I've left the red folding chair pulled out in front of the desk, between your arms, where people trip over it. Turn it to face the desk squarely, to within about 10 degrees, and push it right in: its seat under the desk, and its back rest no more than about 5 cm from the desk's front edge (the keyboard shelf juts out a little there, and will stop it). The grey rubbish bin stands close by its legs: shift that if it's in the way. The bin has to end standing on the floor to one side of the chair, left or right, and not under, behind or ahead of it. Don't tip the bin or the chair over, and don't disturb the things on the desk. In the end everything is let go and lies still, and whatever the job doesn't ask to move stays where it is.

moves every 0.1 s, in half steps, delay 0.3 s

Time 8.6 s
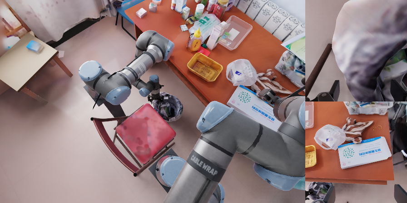C569 R601641300536586535567502425088 L507887388507593465599488489077

L501510496
L501510496
L500510494
L500508494
L500508494
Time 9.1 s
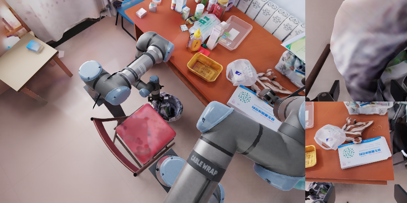C569 R601641300536586535567502425088 L507889388507593465599488489077

L501508496
L501508496
L501508496
L501508496
L501506496
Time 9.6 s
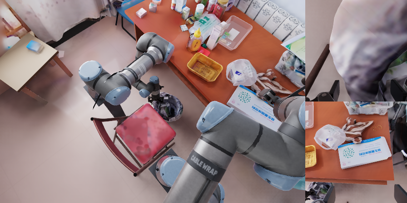C569 R601641300536586535567502425088 L507890387507593465599488489077

L501506496
L501504496
L500502497
hold
hold
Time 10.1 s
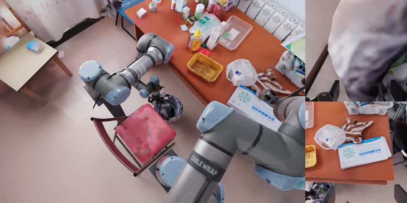C569 R601641300536586535567502425088 L507891387507593465599488489077

hold
L500500497500500500460
L500500497500500500460
L500500500500500500460
hold
L500500500500500500460
L500500500500500500460
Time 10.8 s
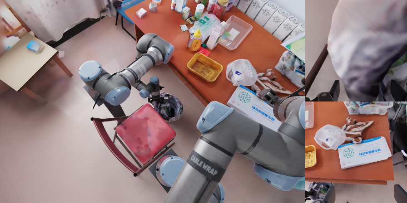C569 R601641300536586535567502425088 L507891387507593465599488489069

L500500500500500500463
L500500500500500500463
L500500500500500500478
L497500500500500500491
L497500500500500500491
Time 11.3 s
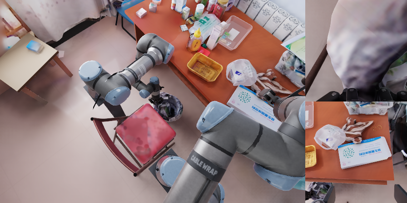C569 R601641300536586535567502425088 L507891387508593465599488489016

L497500500500500500491
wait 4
L496484504
L493468510
L488438521
L485412533
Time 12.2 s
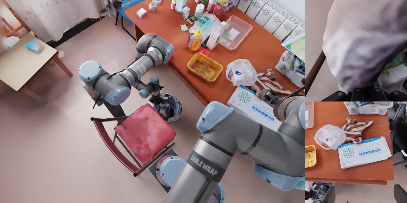C569 R601641300536586535567502425088 L507891387508593465599488489009

L489424528
L490442521
L496464513
L497480506
L500488503
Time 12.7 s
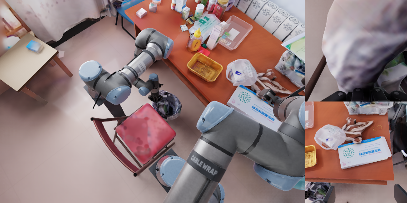C569 R601641300536586535567502425088 L505883390507593465599488489009

L501492501
L503496500
L503498500
hold
hold
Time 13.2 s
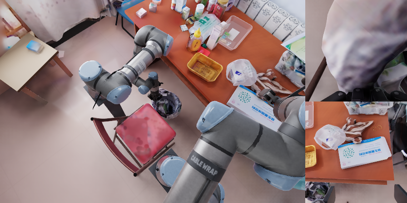C569 R601641300536586535567502425088 L505880391507593465599488489009

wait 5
L493502510
L488500521
L482500533
L479500538
L479500544
L479500547
L481500546
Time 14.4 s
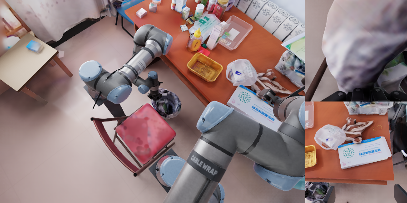C569 R601641300536586535567502425088 L504880393508593465599488489009

L482500547
L481500548
L481500548
L480500550500498500491
L480500550
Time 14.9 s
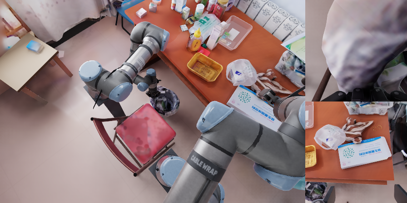C569 R601641300536586535567502425088 L500880398507593464599488489009

L480500553
L482500547
L481500548
L481500548
L480500550501498499491
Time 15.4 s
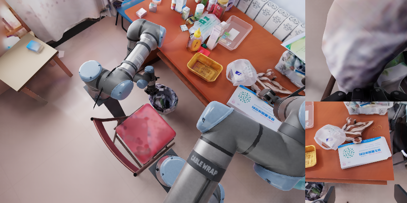C569 R601641300536586535567502425088 L497880405508593464599488490009

L480498550
L478498551
L478500551
L479500547501498501491
L479500547
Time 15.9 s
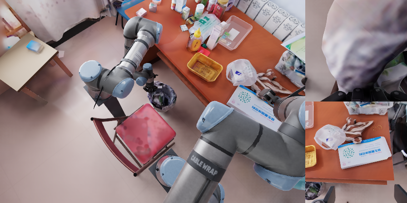C569 R601641300536586535567502425088 L494880411508593464599488491009

L479500547501496501491
L478500548
L478500548
L477500550
L477500550
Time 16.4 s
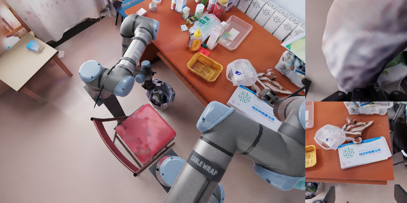C569 R601641300536586535567502425088 L491880417508593464599488492009

L479500547501498499491
L479500547
L478500548
L478502548501496499491
L477502550
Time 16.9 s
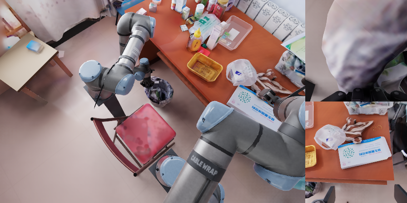C569 R601641300536586535567502425088 L487880423509593465599488493009

L475502551
L474502550
L477500547501498501491
L477500547
L477502547501496501491
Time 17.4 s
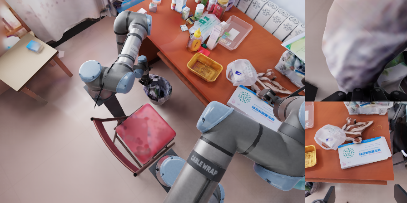C569 R601641300536586535567502425088 L484881430510593465599488494009

L477502547
L475502548
L474502550500496500491
L474502550
L477502547
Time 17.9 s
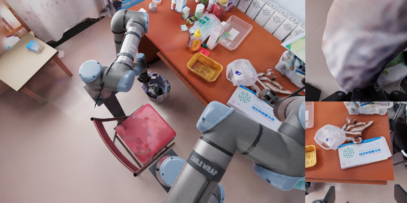C569 R601641300536586535567502425088 L480881436510593465599488496009

L477504547500496500491
L477504547
L475504548
L475506548501496499491
L474506550
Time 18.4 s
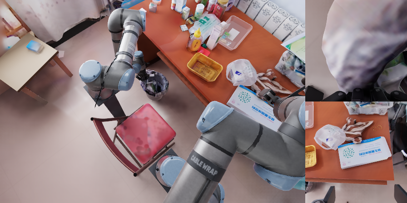C569 R601641300536586535567502425088 L477882442510593465599488498009

L474506550
L475506543501496501491
L475508543
L475510540
L475512540500496500491
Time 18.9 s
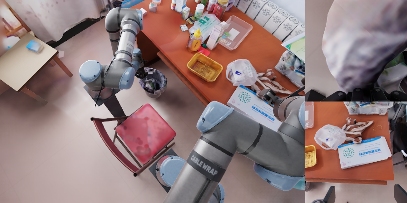C569 R601641300536586535567502425088 L473882448512593465599487499009

L475514537
L478514534
L479512533
L481512529
L482510527500498500491
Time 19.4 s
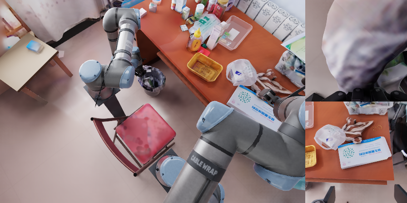C569 R601641300536586535567502425088 L470884454512593466599488501009

L485510524
L486508520
L489510517
L492512514
L492512511
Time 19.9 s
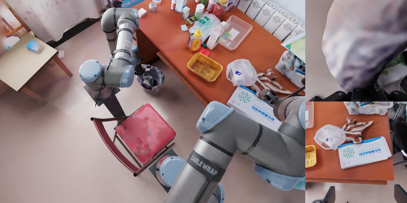C569 R601641300536586535567502425088 L467885458512593466599488502009

L492514511501498501491
L493512510
L493512510
L494510509
L494510509
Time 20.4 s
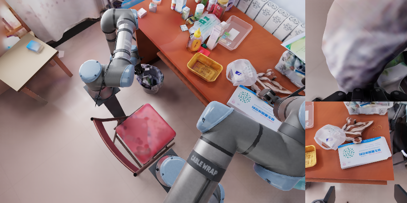C569 R601641300536586535567502425088 L466887460512593466599488503009

L494510509
L494510509
L496508507
L496508507
L494508506
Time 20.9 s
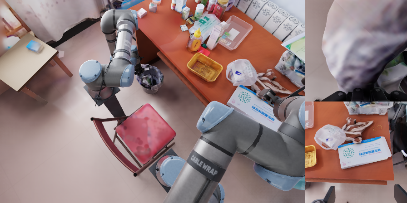C569 R601641300536586535567502425088 L466888461512593466599488503009

L494508506
L494508506
L496508507
L496508507
L496508507
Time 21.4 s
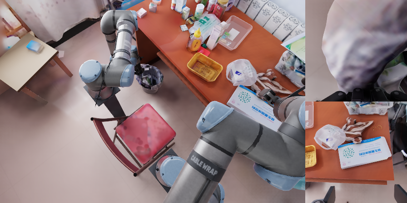C569 R601641300536586535567502425088 L465889461512593466599488503009

L496506504
L497504503
L497502503
hold
hold
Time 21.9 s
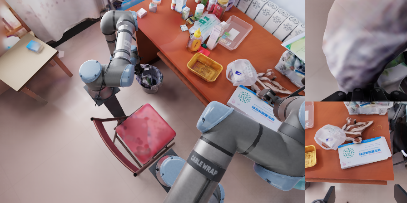C569 R601641300536586535567502425088 L465890462512593466599488503009

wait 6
L500500500500498500540
L500500500500498500540
L500496500500498500540
L500494503500500500540
L499476507499500499540
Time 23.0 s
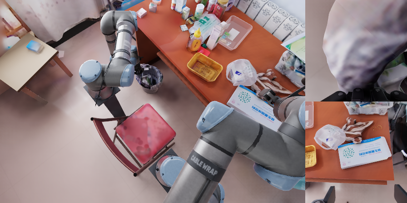C569 R601641300536586535567502425088 L464891462512593466599488503009

L496460513499500499540
L492430523499500499539
L489408528499500499539
L486386503500514506526
L483372475503526511511
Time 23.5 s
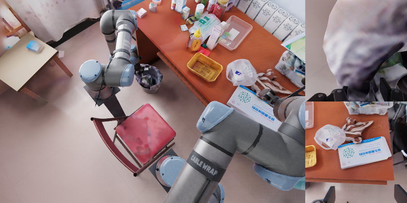C569 R601641300536586535567502425088 L464889464512593466599488504055

L482366435503538517500
L486366405503544520500
L486368383500546520500
L488370369500546520500
L490402395499534516500
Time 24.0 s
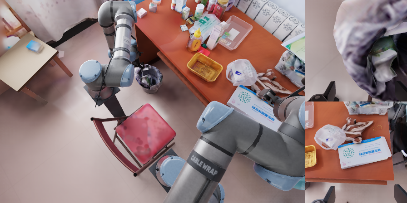C569 R601641300536586535567502425088 L462872463506594466600492495088

L491404391497534514500
L493404387497536514500
L494396374496540516500
L494390363496544516500
L495386356493546516500
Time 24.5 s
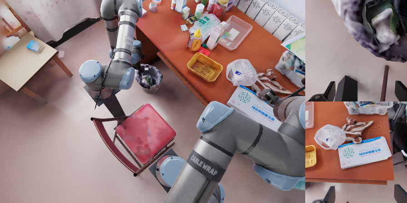C569 R601641300536586535567502425088 L460855446490594467597501474088

L494412388495536511500
L495412387495538511500
L494410383493540513500
L495402370492544511500
L497394360489548511500
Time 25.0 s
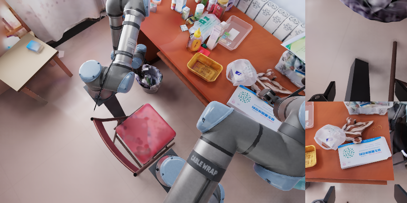C569 R601641300536586535567502425088 L460840428476592468589507455088

L498390353487550513500
L497414385489540509500
L497412383489542509500
L497410380487544507500
L497402369485548504500
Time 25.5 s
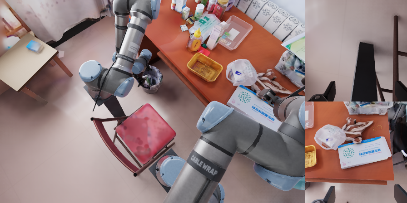C569 R601641300536586535567502425088 L460826409464589471576510435088

L498396359483552503500
L498392353482556502500
L497416385486542500500
L497414383484544499500
L494412380484546496500
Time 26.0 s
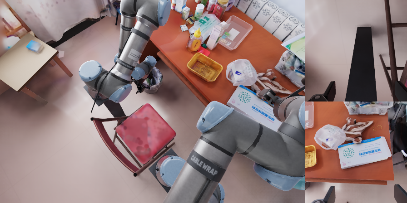C569 R601641300536586535567502425088 L460813391455586475558507419088

L495404367482552493500
L495398359480556489500
L494394354480558486500
L493418387486544489500
L490418387486544486500
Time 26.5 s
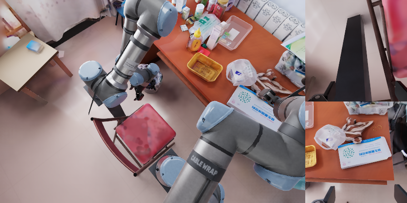C569 R601641300536586535567502425088 L460799373451585480536499407088

L490416384484544485500
L488410374486548480500
L487402364484552476500
L484398359485554475500
L481396356485556472500
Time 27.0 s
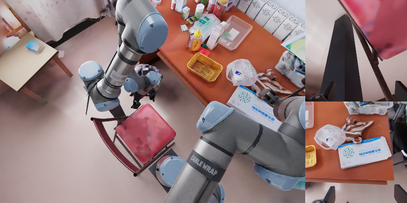C569 R601641300536586535567502425088 L461786355453587486511490401088

L477396355487556470500
L472396353488556469500
L474420389493542476500
L470420387494540475500
L473418384495540473500
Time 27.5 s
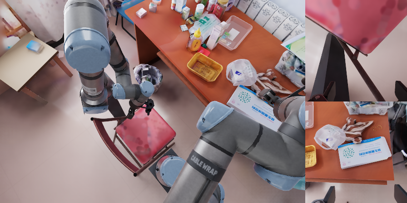C569 R601641300536586535567502425088 L460771334462592491481483403088

L473410373495544470500
L470402362495546468500
L462400355497546466500
L469422389497536475500
L463422386500534475500
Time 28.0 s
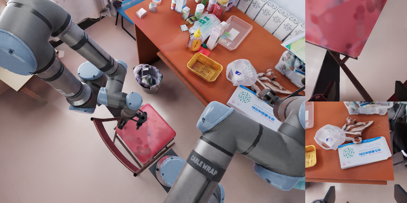C569 R601641300536586535567502425088 L456758316474596496458485411088

L468440410500528480500
L472450425500522483500
L476460438500518486500
L478468448500514489500
L481472454501512490500
